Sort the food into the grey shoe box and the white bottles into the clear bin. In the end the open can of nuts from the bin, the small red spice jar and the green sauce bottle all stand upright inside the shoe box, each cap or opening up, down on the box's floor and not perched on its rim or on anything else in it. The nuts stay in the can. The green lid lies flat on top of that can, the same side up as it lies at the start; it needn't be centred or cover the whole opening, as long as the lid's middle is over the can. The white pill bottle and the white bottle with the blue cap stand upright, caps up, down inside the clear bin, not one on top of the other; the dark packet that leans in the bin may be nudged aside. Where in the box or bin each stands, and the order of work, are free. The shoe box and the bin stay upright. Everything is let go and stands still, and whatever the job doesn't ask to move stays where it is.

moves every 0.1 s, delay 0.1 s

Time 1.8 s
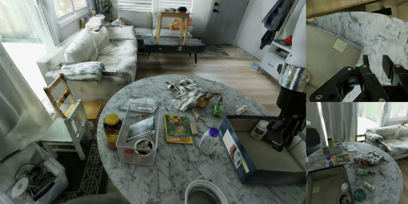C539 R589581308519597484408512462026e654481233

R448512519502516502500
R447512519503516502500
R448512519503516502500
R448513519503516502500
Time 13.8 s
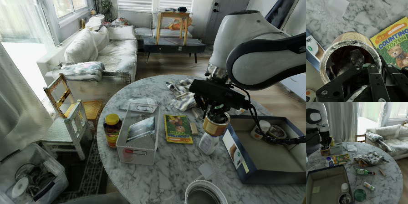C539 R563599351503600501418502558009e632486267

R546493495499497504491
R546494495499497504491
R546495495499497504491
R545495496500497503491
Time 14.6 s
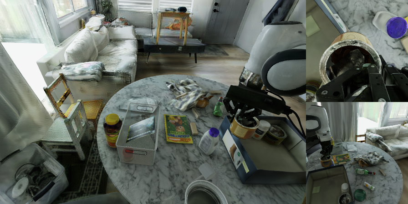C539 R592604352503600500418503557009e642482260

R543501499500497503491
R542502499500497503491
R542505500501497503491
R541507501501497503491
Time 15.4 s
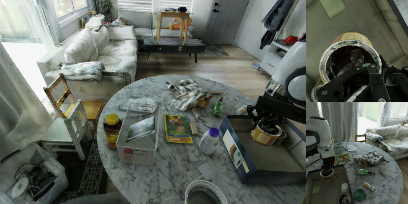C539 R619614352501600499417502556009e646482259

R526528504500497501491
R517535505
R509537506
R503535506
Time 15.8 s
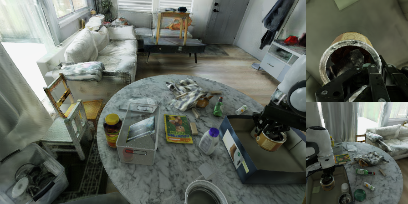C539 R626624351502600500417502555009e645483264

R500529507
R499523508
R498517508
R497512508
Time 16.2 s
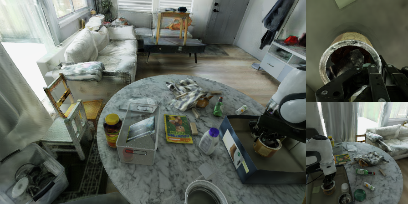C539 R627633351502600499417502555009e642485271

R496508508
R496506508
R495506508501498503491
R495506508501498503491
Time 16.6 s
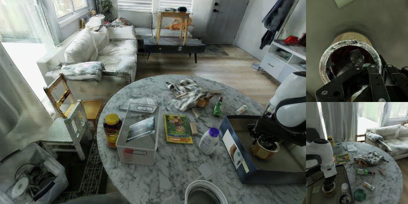C539 R627637351502600500417502555009e641486274

R495505507
R495503506
R495502506
R495500506
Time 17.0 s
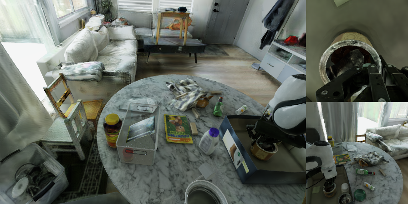C539 R627639351502600500417501555009e640487276

R495499506
R495498506
R495497506
R495497506
R495497506
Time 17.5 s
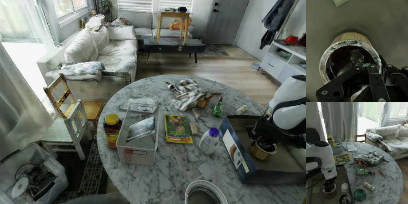C539 R627639351501600500416501555009e640487276

R496497506
R497497506
R498498504
R499499502
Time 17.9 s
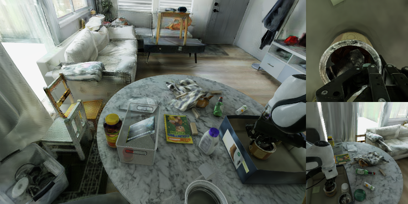C539 R626638353500600501416499554009e640488277

hold
hold
hold
hold
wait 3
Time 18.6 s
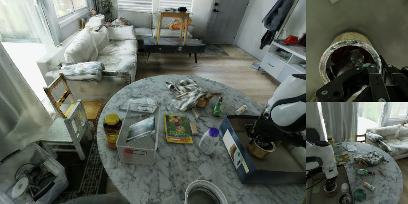C539 R626639353500600501416499554009e640488277

R500500499499501499519
R500500499499501499519
R500500500500501500519
R500500500500501500510
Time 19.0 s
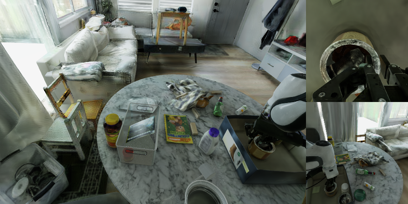C539 R626639353500600500416500554027e640488277

hold
hold
hold
hold
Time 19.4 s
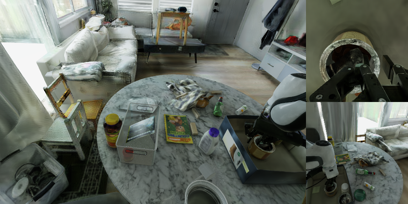C539 R626639353500600500416500554028e640488277

hold
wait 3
R501494499
R500488499
R500468499
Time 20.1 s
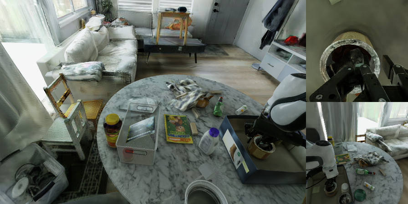C539 R626639353500600500416500555028e640487275

R500448500
R504436506501494499540
R508432511501490499540
R514443520502484499540
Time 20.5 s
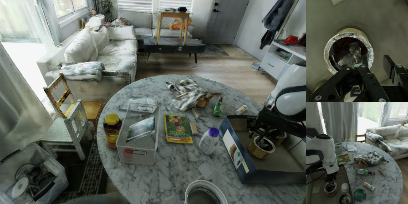C539 R626625355500600499415500553041e643485270

R519457528501478500540
R524473535501475499539
R526484540500473499530
R526493543500473499521
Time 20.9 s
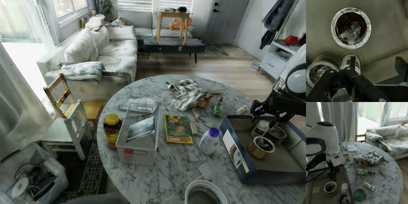C539 R631614364499600500406499534076e646483266

R525500546499473499513
R523507547499473499500
R522511549499473499500
R521516549499473499500
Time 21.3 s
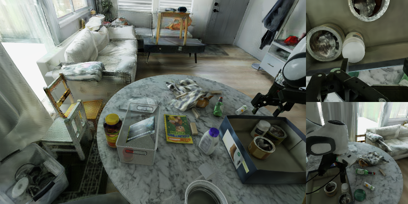C539 R638613375500600500400500509088e645486274

R520519548499473500500
R520523547499473500500
R519525546499473500500
R517530543499473500500
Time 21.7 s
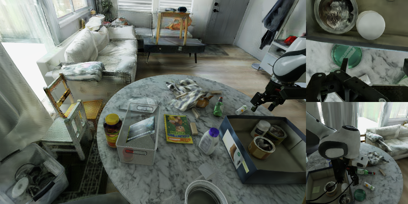C539 R645619387501600500401501484088e643492285

R515533541499473500500
R512538537500473501500
R510540534500474501500
R507530526501481501500
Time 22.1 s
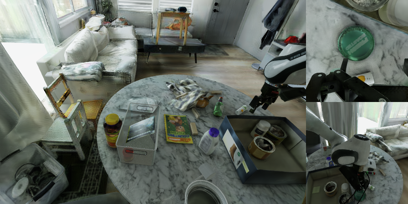C539 R649629396501600498409500459088e643499296

R505528523502483501500
R503525520503485501500
R502524518503486501500
R502521517503488501500
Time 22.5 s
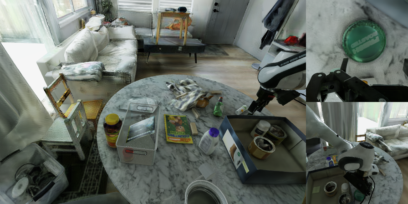C539 R651637399501600496415499447088e643505302

R501518515503490501500
R501515514504493501500
R501513512504495501500
R501512511504496501500
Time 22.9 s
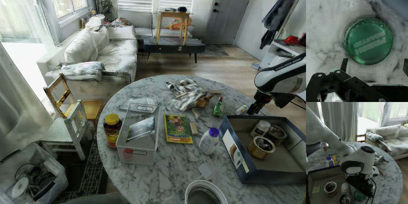C539 R651642400501600496418499442088e644508305

R501511510504496501500
R500511510503496501500
R500510510503496501500
R500507510504496501500
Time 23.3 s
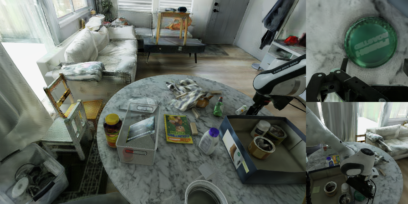C539 R651645400501600496419499441088e644509307

R501504510504497501500
R501502510504497502500
R501501509503497502500
R500501509503498501500
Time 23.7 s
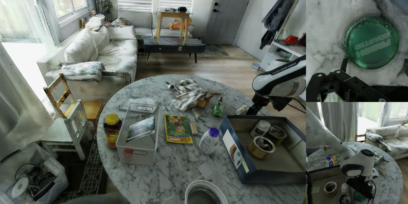C539 R651646400501600496420499440088e644510307

R500501509503498501500
R500501507503498501500
R500501505
R500501502
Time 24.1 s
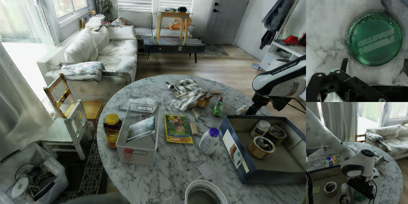C539 R651646402500600499421500439088e644510308

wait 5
R500501501
R499502502
R498504504
R497505505
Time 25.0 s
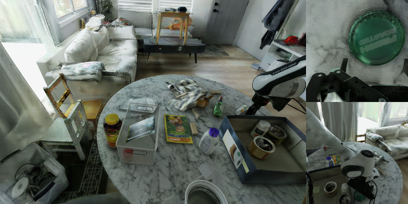C539 R651646403500600499421500438088e645511308

R498507504
R499509503
R499508502
R500509501
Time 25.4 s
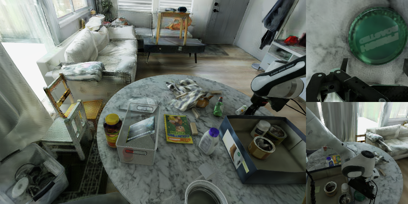C539 R650648404500600499421500438088e644512309

R500509501
R500508501
R500508502
R500509502
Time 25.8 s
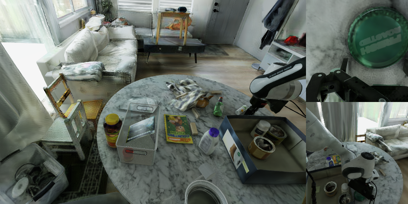C539 R650650404500600499421500438088e644513310

R500508502
R500511501
R500500500
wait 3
R505500494
R508500489
R511500486
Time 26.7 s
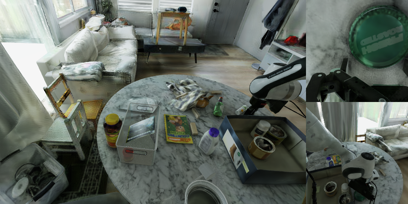C539 R651651404500600500421500439088e645514310

R509500485
R509500483
R508500481
R508500480
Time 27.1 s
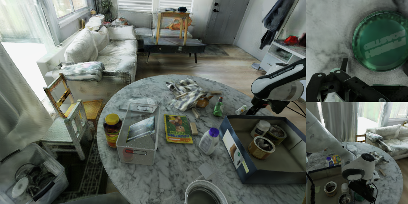C539 R653651403500600500421500439088e645513310

R509500478
R509500478
R509500478
R507500480
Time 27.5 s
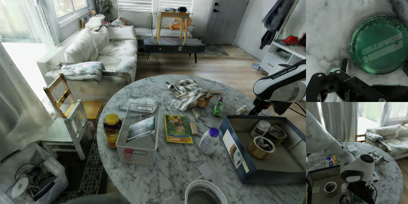C539 R655651401500600500421500439088e646512309

R505500482
R503500484
R502500485
R502500487
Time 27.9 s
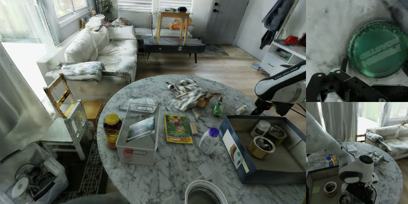C539 R656651399500600500421500439088e646511308

R501500490
R500500494
R500500497
hold
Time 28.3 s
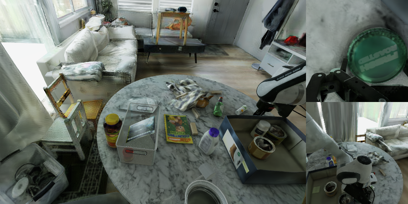C539 R656651396500600500421500438088e647510307

hold
R500500502
R500500502
R500500502500500500460
R500500502500500500460
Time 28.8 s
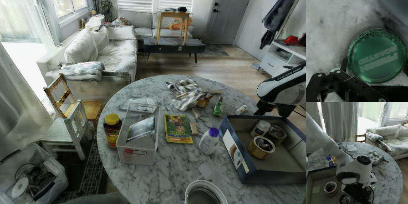C539 R656650396500600500421500439086e647509307

R499501501500500500460
R499501502500500500460
R499501502500500500460
R499501502
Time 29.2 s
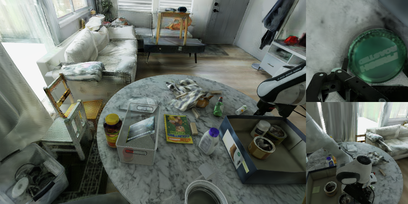C539 R656650396500600500421500439086e647509306

R499501502
R499501502
R499501502
R499495502
R499489502
R499469502
R499449502
R499428501
R501414499
R502410494
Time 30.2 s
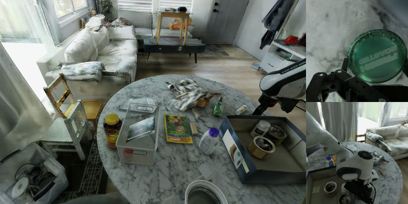C539 R655637398498600500422499438086e647504301

R503412490
R497431478
R491449467
R486469456499501497490
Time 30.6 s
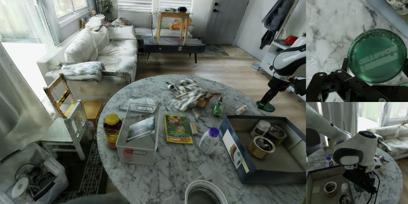C539 R653616396498600500422499437086e647495291

R484481449499501497490
R483489446
R483491446
R484492449502502498490
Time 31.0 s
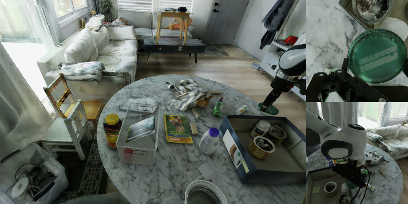C539 R647614383499600497422497437086e647489281

R483494451503502498490
R483497452504502498490
R482498453504501498490
R483501455504501499490
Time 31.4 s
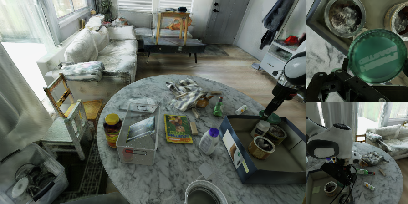C539 R640616369499600496422497437086e646485272

R483503456504501499490
R484508458504502499490
R485512460504502499490
R490507472504501499490
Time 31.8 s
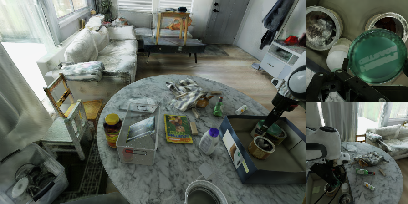C539 R634620357499600496422497437086e646483266

R494511481504501499490
R497512489504501499490
R498514493504502499490
R498515497504502499490
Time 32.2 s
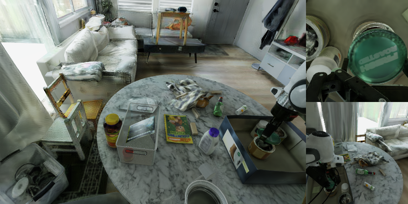C539 R632625351499600497422498437086e646483265

R498515500503502499490
R499514503503501499490
R499511505503501499490
R499510506503501499490
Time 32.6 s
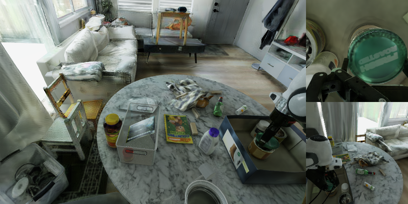C539 R632630350500600498422498437086e645484267

R499509506
R499509505
R499507505
R498505505
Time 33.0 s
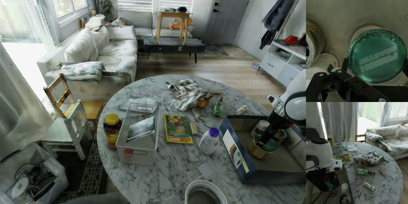C539 R632633350500600498422499437086e645484270

R498504505
R498502505
R498500505
R498499505
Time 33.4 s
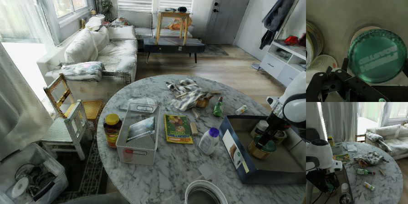C539 R632634350500600498422499437086e644485271

R498498505
R499499504
R500499502
hold
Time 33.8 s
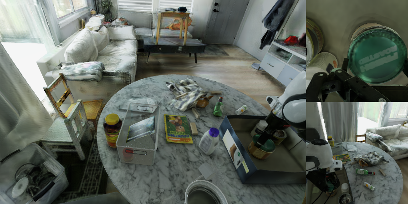C539 R631634351500600500422500438086e644485271

R502500500
R502500500
R502500500
hold
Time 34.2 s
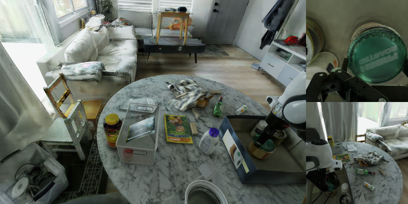C539 R632634351500600500422500438086e644485271

hold
hold
hold
hold
R500500500500500500514
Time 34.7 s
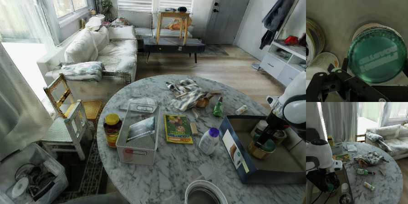C539 R632634351500600500422501438086e644485271

hold
hold
hold
hold
